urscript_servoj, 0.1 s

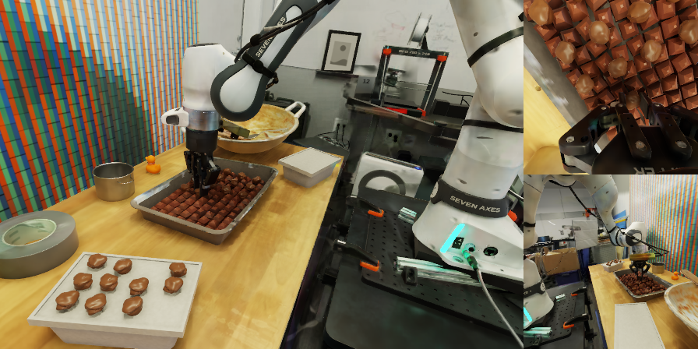R joints -5 34 17 -117 -17 149 -44, 580 122 40, 0 0 -100, -92 40 0, 22. Camera 194 665 417, 34 -83 -44, -90 -42 11
servoj([-0.0950, 0.5935, 0.2920, -2.0370, -0.2925, 2.5982, -0.7611])
rq_move(186)

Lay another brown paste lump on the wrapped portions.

rq_move(143)
